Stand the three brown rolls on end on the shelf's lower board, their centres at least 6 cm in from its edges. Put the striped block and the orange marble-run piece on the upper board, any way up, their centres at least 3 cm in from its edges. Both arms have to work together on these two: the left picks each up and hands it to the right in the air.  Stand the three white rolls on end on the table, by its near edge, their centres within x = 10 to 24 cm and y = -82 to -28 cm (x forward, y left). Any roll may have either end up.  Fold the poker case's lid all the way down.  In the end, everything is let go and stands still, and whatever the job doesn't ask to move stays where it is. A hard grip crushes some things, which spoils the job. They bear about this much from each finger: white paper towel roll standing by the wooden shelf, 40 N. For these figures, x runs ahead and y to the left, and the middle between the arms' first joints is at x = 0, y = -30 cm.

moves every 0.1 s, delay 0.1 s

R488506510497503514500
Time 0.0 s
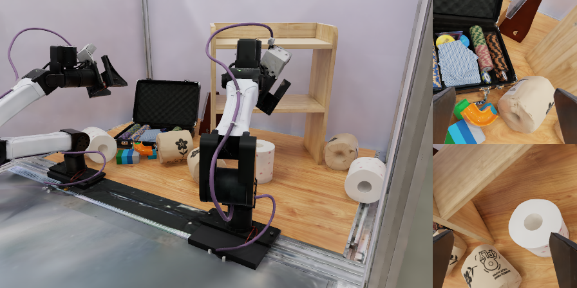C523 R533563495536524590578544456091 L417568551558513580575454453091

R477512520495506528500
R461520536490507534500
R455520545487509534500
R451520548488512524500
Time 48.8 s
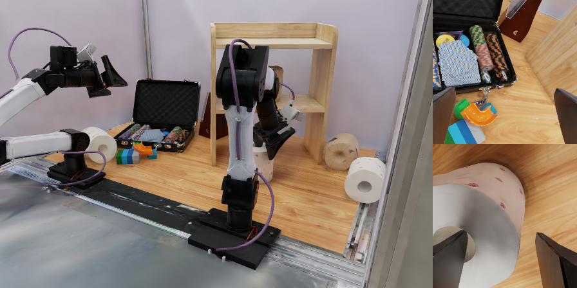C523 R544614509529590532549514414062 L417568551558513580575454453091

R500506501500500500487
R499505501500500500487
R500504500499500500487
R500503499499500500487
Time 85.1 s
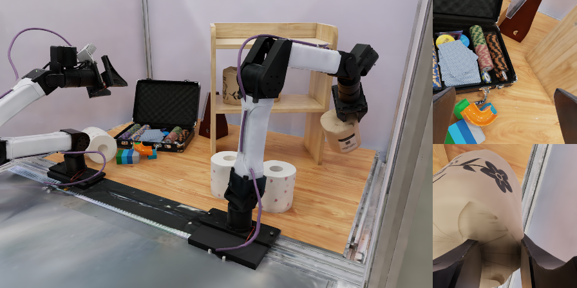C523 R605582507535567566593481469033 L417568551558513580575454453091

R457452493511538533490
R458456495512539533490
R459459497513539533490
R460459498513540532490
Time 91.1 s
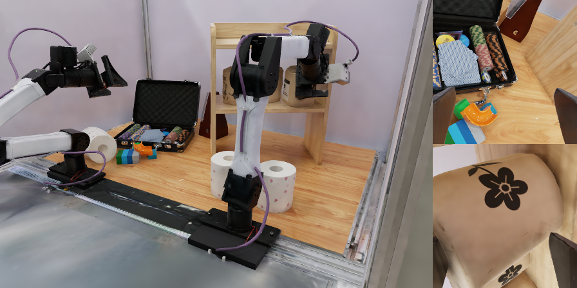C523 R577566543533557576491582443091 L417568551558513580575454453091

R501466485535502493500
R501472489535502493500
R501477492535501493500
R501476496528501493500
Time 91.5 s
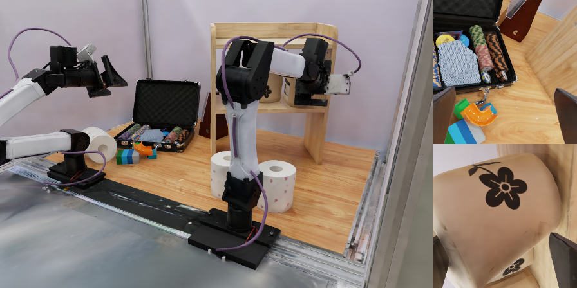C523 R576566537536533587492594467091 L417568551558513580575454453091

R501475498520501494500
R501474498513501496500
R501476498511501496500
R500477497510500496500
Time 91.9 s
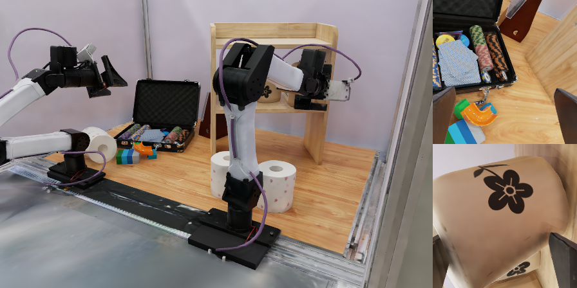C523 R577566538537525589494597475091 L417568551558513580575454453091

R500477497510500496500
R500478497509500496500
R500478498508500496500
R500479498507501496500
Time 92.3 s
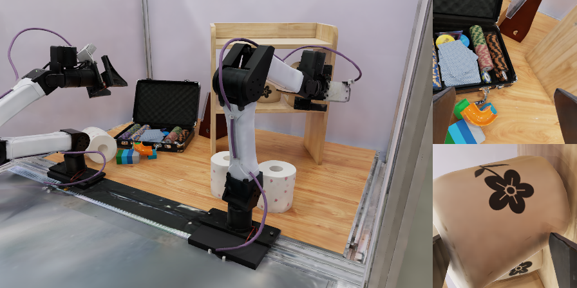C523 R577565537537522590493598479091 L417568551558513580575454453091

R501483499505501496500
R501493500502501498500
R502502500
R503507501
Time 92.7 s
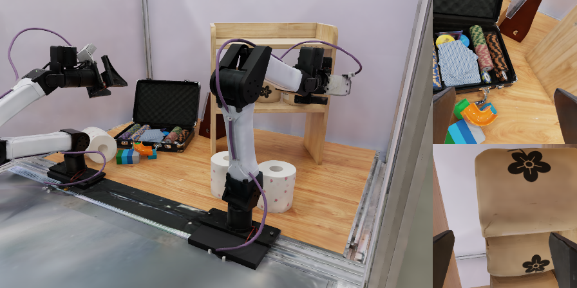C523 R576559537538514591498599486091 L417568551558513580575454453091

R503507501
R502507501
R502507501
R502507501
R501506501
R501506501
R501506501
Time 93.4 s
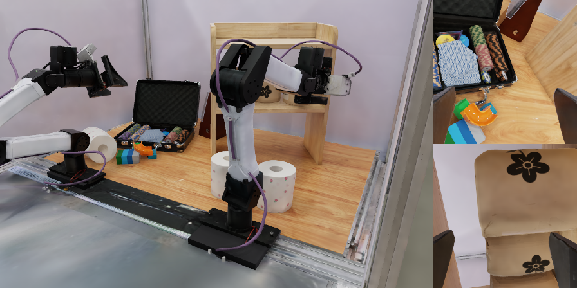C523 R576559537538514591497599485091 L417568551558513580575454453091

R501504501
hold
hold
hold
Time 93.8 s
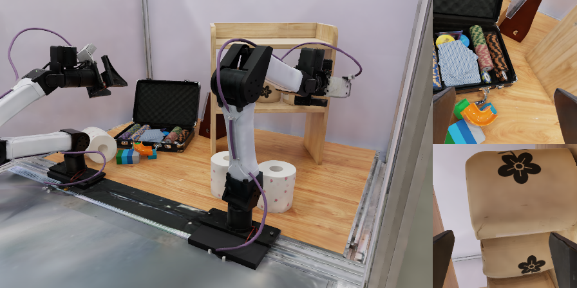C523 R576561537538517591496599484091 L417568551558513580575454453091

R500498500
R500498500
R497504483499497500500 L504512501497504512493
R493509465496494500500 L508524501494508524493
R498504443498497500500 L516537503490514534487
R498493430502499498500 L521544505489517539491
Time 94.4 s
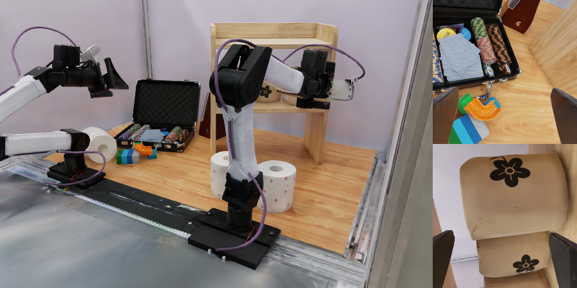C523 R579563532539519590494598482091 L420572551561522576577460451083

R493487450504498497500 L520546506490518540485
R489491475503496497500 L520544505492519539491
R486500497500493499500 L520540503495521537488
R487507503499493501500 L521537503496522536494
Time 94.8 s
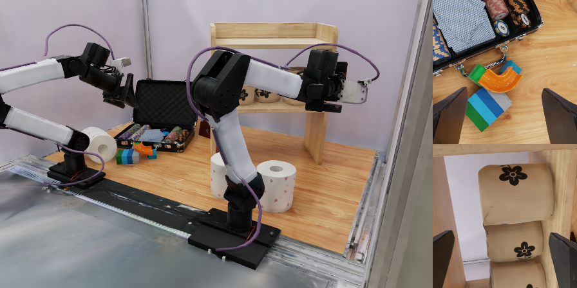C523 R581559516544515589496599485091 L428588552558556558578483439067

R489507502499494501500 L521539503497523536495
R490506502499495500500 L521539504498524535500
R492506502499496500500 L522542504499525534500
R494503501 L523542503500525533500
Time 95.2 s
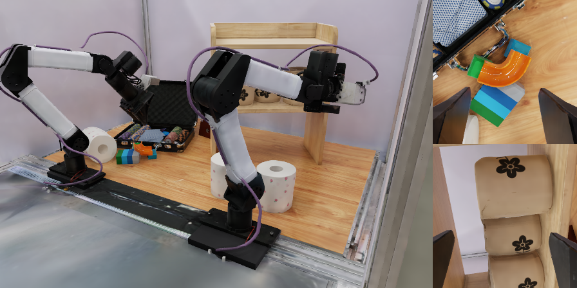C523 R579560516540516590496599485091 L438605552542583537560505420062

R496501501 L522542501500527532500
R499499500 L521544500500528531500
L512529502501520522500
L504512503502512512500
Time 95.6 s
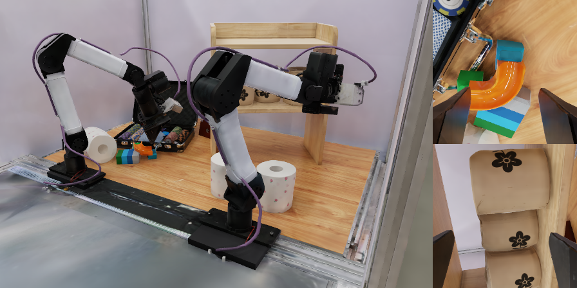C523 R578561517538516591496599484091 L444622551520595524533516407062

L500495506504506503500
L501489506504503500500
L500490505503502500500
L500490504
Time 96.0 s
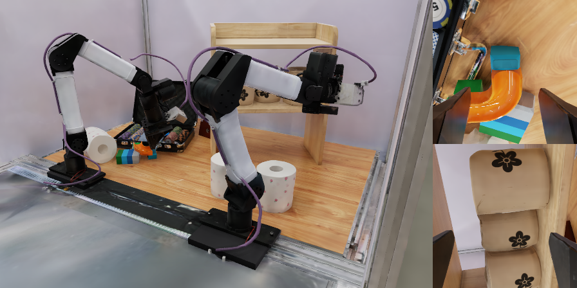C523 R578561517538516591496599484091 L445623551519595524528518406062

L500491503
L498494501
L496498499
L496501498
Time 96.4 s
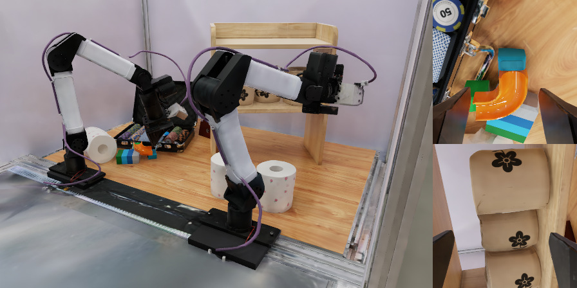C523 R578561517538516591496599484091 L445620552520594527528521406062

L497502498
L498501499
L499501500
hold
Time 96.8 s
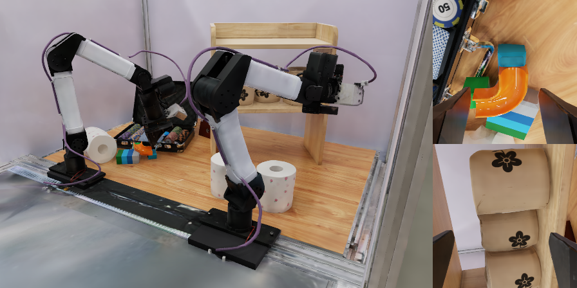C523 R578561517538516591496599484091 L445620552519595526527520406062

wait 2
L503513504505500495500
L506525509510500491500
L500535507508500493500
L496538505505499497500
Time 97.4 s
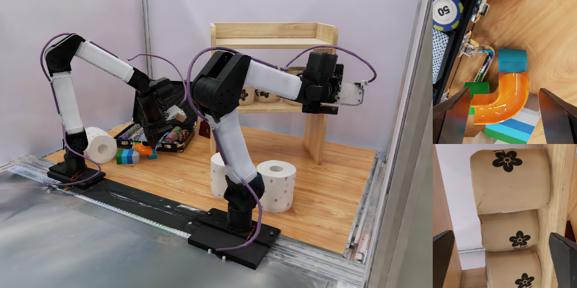C523 R578561517538516591497599484091 L443626552522593530528523407062

L499529504502500498500
L500526501500500499500
L497524500
L496522500
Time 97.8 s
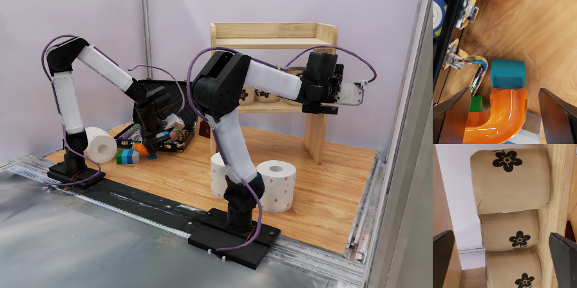C523 R578561517538516591497599484091 L443631553523592531528524407062

L498516501
L499511503500499501500
L499508502500499502460
L499507502500499502460
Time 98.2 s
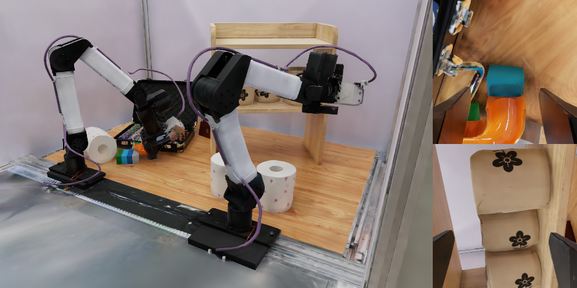C523 R578561517538516591497599484091 L443634553523592531528525407057

L499507502500499501460
L499506502500499501470
L499506502500499501470
L499506502500499501470
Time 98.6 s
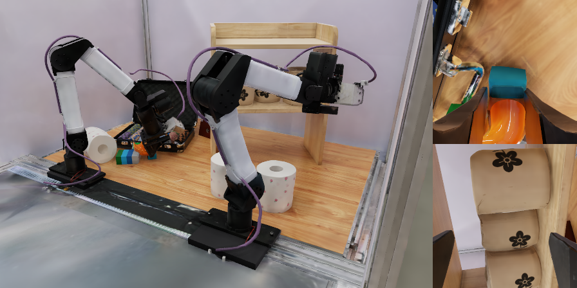C523 R578561517538516591497599484091 L443634553523592532528525407031

L497490497498498502490
L495475492497498503490
L498463493498499502490
L504455496500500499490
